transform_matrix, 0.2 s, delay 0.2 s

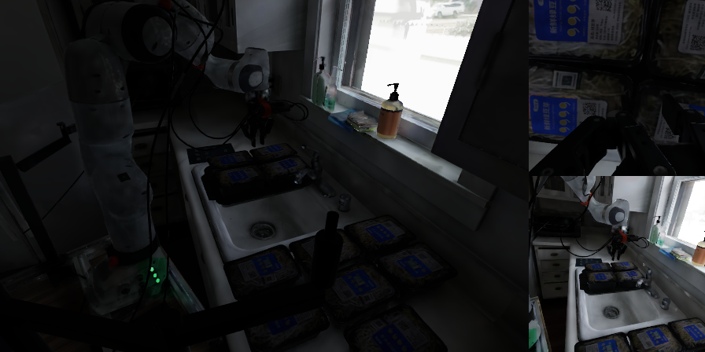R 540 142 183, 1 1 -100, -99 12 0, 35. Camera -92 -675 673, 54 66 -53, 78 -63 0
matrix: -0.117 -0.993 0.006 0.540 -0.993 0.117 0.006 0.142 -0.007 -0.005 -1.000 0.183; gripper: 0.035

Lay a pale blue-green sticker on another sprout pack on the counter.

matrix: -0.110 -0.994 0.013 0.549 -0.994 0.109 -0.017 0.213 0.016 -0.015 -1.000 0.163; gripper: 0.036
